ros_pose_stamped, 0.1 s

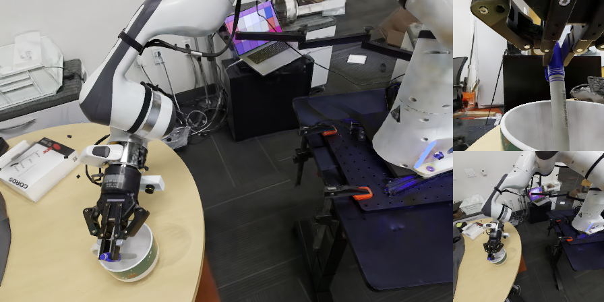R 675 179 145, 15 91 -38, 99 -17 -1, 18. Camera 421 454 645, 1 -71 -70, -99 9 -11
pose: {position: {x: 0.6755, y: 0.1792, z: 0.1453}, orientation: {x: -0.637, y: -0.532, z: -0.424, w: 0.363}}
gripper: {position: 0.0175}

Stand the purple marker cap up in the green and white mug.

pose: {position: {x: 0.6777, y: 0.1772, z: 0.1246}, orientation: {x: -0.640, y: -0.544, z: -0.414, w: 0.352}}
gripper: {position: 0.0002}
